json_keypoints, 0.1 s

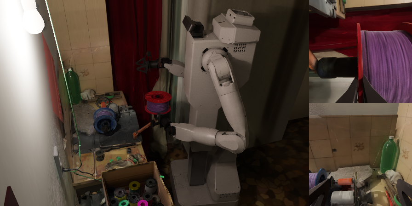R 451 -288 421, 100 5 -5, 5 -100 -1, 89. L 319 -24 162, 36 -93 -6, -4 -8 100, 6. Camera 495 1589 1370, -7 -82 -56, -100 9 0
{"right": {"points": [331.4, -294.6, 427.3, 448.2, -233.6, 421.6, 453.8, -342.9, 420.2]}, "left": {"points": [276.1, 87.5, 168.5, 318.9, -25.2, 174.6, 320.0, -23.2, 148.7]}}

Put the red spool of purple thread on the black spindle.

{"right": {"points": [331.4, -294.5, 427.4, 448.2, -233.7, 421.4, 453.9, -342.9, 420.3]}, "left": {"points": [276.9, 88.4, 161.4, 320.0, -24.0, 164.4, 320.7, -22.5, 144.5]}}
